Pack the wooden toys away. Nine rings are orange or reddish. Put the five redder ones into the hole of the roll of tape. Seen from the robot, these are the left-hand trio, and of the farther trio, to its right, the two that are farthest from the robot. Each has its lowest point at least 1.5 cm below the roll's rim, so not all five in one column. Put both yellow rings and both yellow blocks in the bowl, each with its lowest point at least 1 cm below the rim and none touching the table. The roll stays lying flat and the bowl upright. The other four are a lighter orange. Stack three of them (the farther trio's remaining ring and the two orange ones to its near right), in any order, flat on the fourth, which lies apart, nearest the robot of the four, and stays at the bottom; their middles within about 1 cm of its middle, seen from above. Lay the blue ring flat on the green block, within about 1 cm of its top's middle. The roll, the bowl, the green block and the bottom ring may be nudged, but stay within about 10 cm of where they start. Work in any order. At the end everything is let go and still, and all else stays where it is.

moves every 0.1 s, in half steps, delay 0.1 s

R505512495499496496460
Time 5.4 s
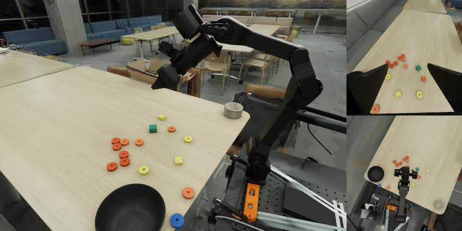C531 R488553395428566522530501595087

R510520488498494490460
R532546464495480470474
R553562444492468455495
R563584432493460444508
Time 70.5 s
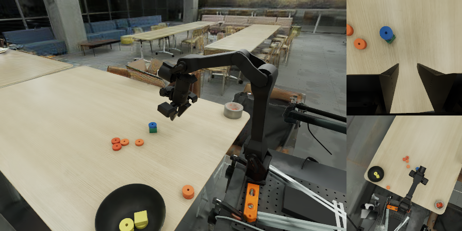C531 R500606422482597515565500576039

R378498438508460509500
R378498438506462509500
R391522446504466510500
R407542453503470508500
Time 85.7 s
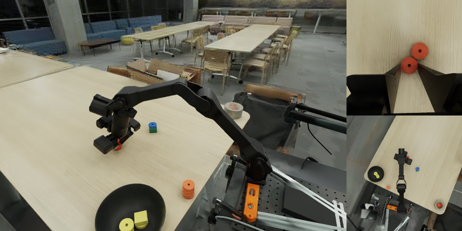C531 R444623397472594518553500585031

R504464501500500500469
R524434512498504500490
R547420524498510498490
R580428541497518494490
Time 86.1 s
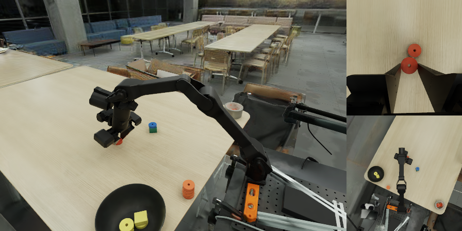C531 R447614398473595518554500584031

R606442553495524493490
R620472561495526493490
R623494564493526493490
R623504564493526493490
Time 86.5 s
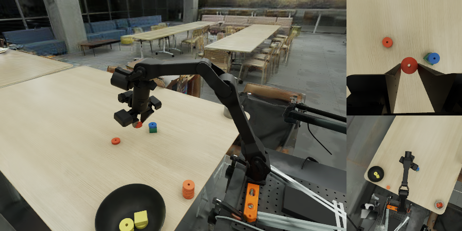C531 R468604410480596519567500574031

R623504564493528495490
R622502562493528495490
R624502562493526495490
R624502562493526495490
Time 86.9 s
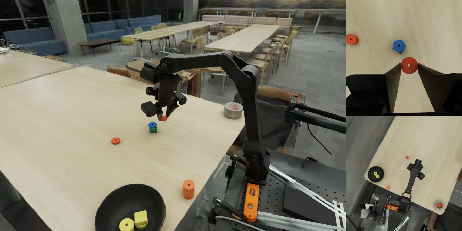C531 R493604423487598517581500559031

R625504564493526493490
R625502564491528495490
R624502562491528495490
R622502562491526497490
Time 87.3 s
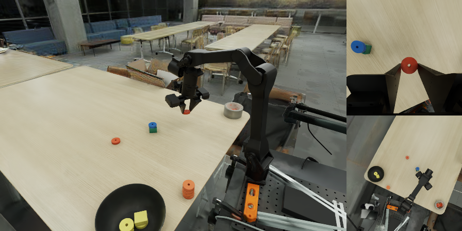C531 R518604436494599513591500542031

R622500562491526497490
R624500562491526497490
R622500562491526497490
R622500562491526497490
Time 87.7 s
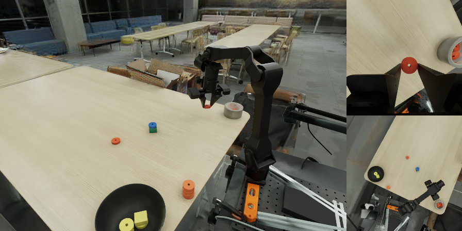C531 R543604448498600508597500524031

R622500562491526497490
R618498559491526497490
R613498558492526499490
R585512544494520499490
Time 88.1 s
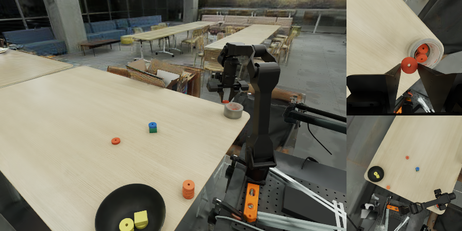C531 R570604462500600501600500503031

R560524532496512501490
R527538516
R510544509
R500538502
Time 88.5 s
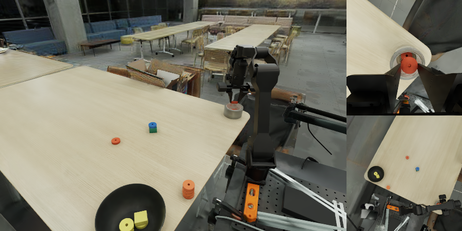C531 R578610466500600499600500498031

R500524502
R500512500
hold
hold
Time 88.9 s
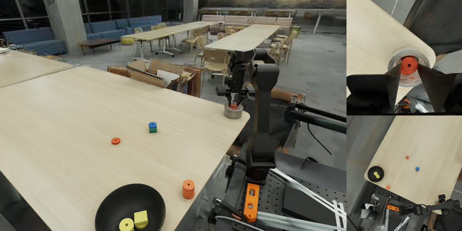C531 R578614466500600499600500498031

hold
hold
R500500500500502500514
R500498500500502500510
R498482498500500500510
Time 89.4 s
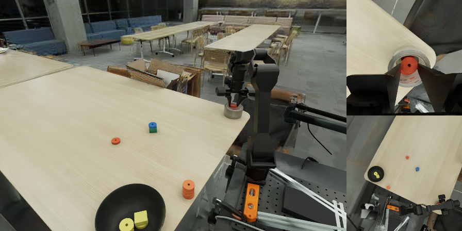C531 R578614466500600499600500498043

R495466497500498500500
R465466488504490499500
R439474476506484499500
R404488460508474501500
